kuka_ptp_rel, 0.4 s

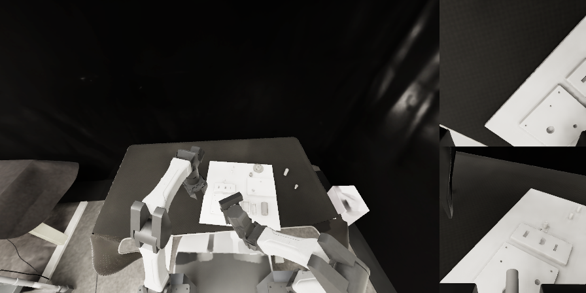R joints 48 83 35 22 23 9, 300 -3 79, 84 36 -42, 40 -91 3, 12. L joints -17 112 106 -79 -2 -51, 340 116 136, 9 1 -100, 56 -83 4, 38. Camera -58 20 865, 70 0 -72, -2 -100 -2

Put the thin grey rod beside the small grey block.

R: PTP_REL {A1 2.72, A2 7.96, A3 4.97, A4 3.46, A5 -1.57, A6 -1.03}
R: GRIP(0.0)
L: PTP_REL {A1 -0.01, A2 -0.12, A3 -0.01, A4 -0.10, A5 -0.01, A6 0.09}
L: GRIP(37.4)
